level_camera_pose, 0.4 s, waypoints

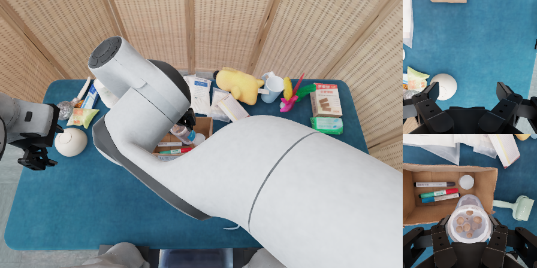R -55 589 252, 30 96 0, 96 -29 3, 51. L -387 566 186, -1 100 1, 4 1 -100, 85. Camera 855, 1 93 37, 100 -2 0
R486647313530596500596471503051 L403642296499600501504501400085

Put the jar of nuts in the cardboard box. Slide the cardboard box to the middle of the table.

R486648313529596500596471502011 L402641295499600499502499400085
